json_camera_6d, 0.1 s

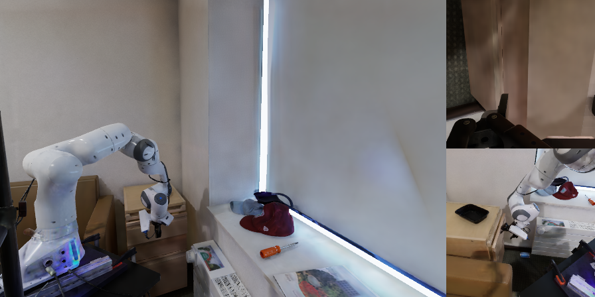R -428 526 1402, -26 74 62, -34 -67 66, 86. Camera 579, 1 -99 -13
{"arm": {"position": [-0.428, 0.526, 1.402], "rotation": [-0.902, 0.040, -0.430, -0.343, -0.669, 0.659], "gripper": 0.086}}

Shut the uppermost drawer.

{"arm": {"position": [-0.439, 0.523, 1.424], "rotation": [-0.905, 0.048, -0.423, -0.345, -0.666, 0.662], "gripper": 0.086}}
